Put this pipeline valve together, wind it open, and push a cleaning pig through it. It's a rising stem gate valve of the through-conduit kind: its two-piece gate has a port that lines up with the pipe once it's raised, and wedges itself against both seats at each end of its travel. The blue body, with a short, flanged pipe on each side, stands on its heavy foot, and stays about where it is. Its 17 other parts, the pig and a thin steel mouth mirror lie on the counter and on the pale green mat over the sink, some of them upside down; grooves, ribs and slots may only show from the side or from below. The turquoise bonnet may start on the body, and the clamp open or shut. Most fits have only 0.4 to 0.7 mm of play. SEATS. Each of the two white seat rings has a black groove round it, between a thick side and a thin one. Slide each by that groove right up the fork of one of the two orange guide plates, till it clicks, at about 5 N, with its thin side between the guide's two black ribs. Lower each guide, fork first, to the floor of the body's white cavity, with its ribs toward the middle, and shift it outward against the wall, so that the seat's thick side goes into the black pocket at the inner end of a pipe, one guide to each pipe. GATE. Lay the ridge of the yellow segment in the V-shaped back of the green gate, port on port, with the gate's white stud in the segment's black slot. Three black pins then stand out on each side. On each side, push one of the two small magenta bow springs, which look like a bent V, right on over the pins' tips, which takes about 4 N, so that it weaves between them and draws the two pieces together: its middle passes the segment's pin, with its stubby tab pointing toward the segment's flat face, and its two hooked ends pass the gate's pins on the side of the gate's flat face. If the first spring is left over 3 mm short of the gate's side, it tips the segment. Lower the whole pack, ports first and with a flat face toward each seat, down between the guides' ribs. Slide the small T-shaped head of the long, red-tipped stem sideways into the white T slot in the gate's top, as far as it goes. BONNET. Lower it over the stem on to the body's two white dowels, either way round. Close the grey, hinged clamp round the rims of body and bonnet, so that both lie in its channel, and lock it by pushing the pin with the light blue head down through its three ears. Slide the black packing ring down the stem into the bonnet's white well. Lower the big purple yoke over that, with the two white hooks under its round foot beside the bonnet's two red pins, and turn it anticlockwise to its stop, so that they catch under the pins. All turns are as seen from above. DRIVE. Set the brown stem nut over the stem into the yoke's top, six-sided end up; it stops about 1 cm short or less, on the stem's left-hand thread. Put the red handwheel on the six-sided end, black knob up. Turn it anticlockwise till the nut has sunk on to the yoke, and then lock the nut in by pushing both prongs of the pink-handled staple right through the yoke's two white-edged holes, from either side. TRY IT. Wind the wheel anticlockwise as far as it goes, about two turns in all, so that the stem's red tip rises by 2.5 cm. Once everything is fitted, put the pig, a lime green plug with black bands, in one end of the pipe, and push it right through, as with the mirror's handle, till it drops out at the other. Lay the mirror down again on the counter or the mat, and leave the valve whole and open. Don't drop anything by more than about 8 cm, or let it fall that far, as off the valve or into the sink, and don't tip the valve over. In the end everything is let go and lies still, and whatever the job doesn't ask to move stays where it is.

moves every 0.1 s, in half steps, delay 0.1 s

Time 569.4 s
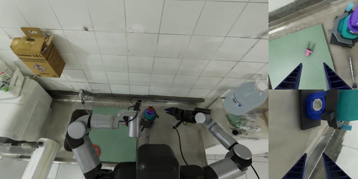C561 R556772352427559535448419529035e629709265 L490741330495590544593520469046e432674296

L475514489491498505500
L473514490491500505500
L472514491491498505500
L473514490491498505500
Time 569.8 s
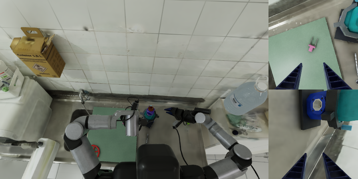C561 R556772352427559535448419529035e629709265 L485743328491592538592522468046e429675295

L480512493495500503500
L479512491495498503500
L477514488493498504500e491492492
L474516487491500505500e490490490
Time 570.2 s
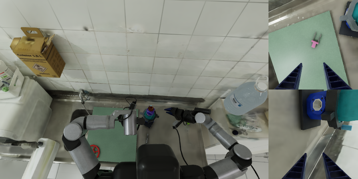C561 R556772352427559535448419529035e629709265 L480746326489593534592523468046e427675294

L474512492493500504500
L475512489492498502500
L475514489490498503500
L472514488491498505500
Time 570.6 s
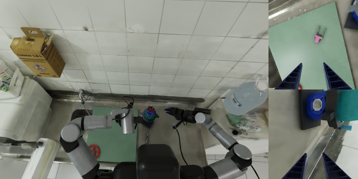C561 R556772352427559535448419529035e629709265 L475748325486595529592523467046e424674293

L479512491493498504500
L481512490492500502500
L477514488492500502500
L474514487492498502500e488494491
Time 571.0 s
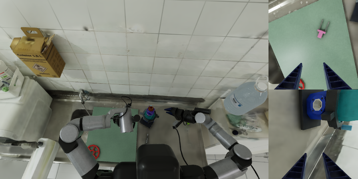C561 R556772352427559535448419529035e629709265 L471750323484596525591524467046e422675292

L476514486490498503500e490492490
L476512491493498504500
L476512491492498502500
L474514487492500502500
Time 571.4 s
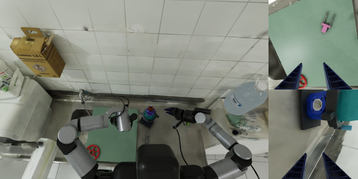C561 R556772352427559535448419529035e629709265 L466753320482596519591524466046e420675290

L480512489494498501500
L480512489492498502500
L477514488492498502500
L474514487492498502500
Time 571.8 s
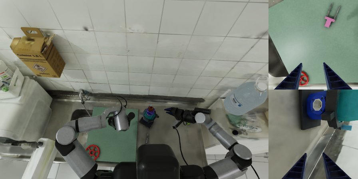C561 R556772352427559535448419529035e629709265 L462755318480597515591524467046e418676289

L475514484492500502500
L475514484490498503500
L475516484489498502500e493496492
L476514486491498501500e492494491
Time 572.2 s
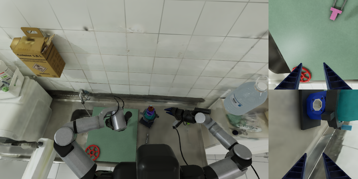C561 R556772352427559535448419529035e629709265 L457758315479597508591523465046e415676288

L482508492
L483510491494498501500
L480514486491498501500
L475514484489498502500
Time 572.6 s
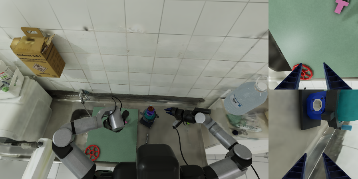C561 R556772352427559535448419529035e629709265 L453759313478597504591522465046e413676286

L476514486491498501500
L478514485491498501500
L477514483491498501500
L475514484491498501500
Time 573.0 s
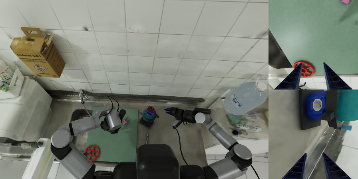C561 R556772352427559535448419529035e629709265 L448762311477597498591521465046e411678285

L481512488492498502500
L483512487492498502500
L482514485491498501500
L477514483491496501500
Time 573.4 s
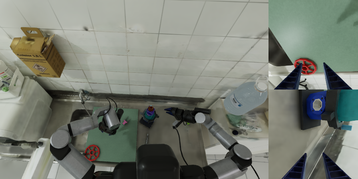C561 R556772352427559535448419529035e629709265 L444764308476597493591520465046e410679283

L477514483491496501500
L477514483490498499500
L477514483490498499500
L478514482491496501500e493498492
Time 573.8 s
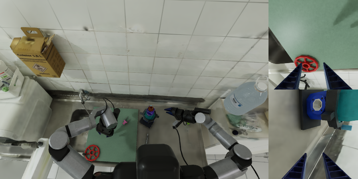C561 R556772352427559535448419529035e629709265 L439767305476596486592517465046e408680282

L483512487493498500500e497496495
L484510488493498500500
L482510485493498500500
L480514481491498501500
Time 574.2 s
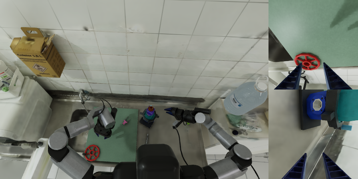C561 R556772352427559535448419529035e629709265 L436769302477595481592516465046e406680281

L479514480490496499500
L477514481490496499500
L478514482490496499500
L480514481490496499500
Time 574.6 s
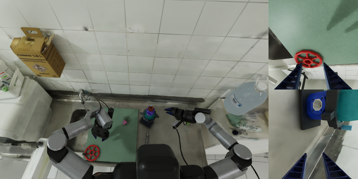C561 R556772352427559535448419529035e629709265 L432771299478594475593513466046e404681279

L482512485493498500500
L484512484493498500500
L482512480492496498500
L481514479490496499500
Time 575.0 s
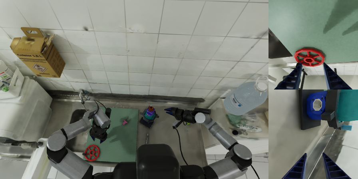C561 R556772352427559535448419529035e629709265 L428773295479593469594510467046e403683278

L482514480490496499500
L485512481492496498500
L486510483492496498500
L488510484492498498500
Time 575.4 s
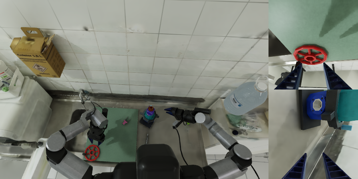C561 R556772352427559535448419529035e629709265 L425776292481591463594507468046e402684277

L488510486495498499500
L488510486495498499500
L492506491
L495506491497498499500
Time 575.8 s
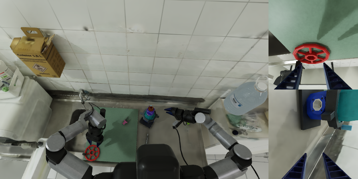C561 R556772352427559535448419529035e629709265 L422777289482590460595505468046e401685276

L495506491497498499500
L494506490495496499500
L494506490495496499500
L492506491e493512495
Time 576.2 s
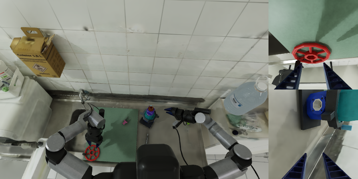C561 R556772352427559535448419529035e629709265 L421778288483589458595504470046e400686276

L495506491497500499500e493512495
L496504493496498498500
L496504493
L497504495
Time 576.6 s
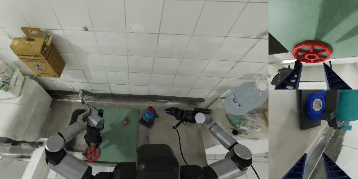C561 R556772352427559535448419529035e629709265 L420779286484588456596503471046e400687275

L497504495497500499500
L496504493
L495504491497498499500
L495504491
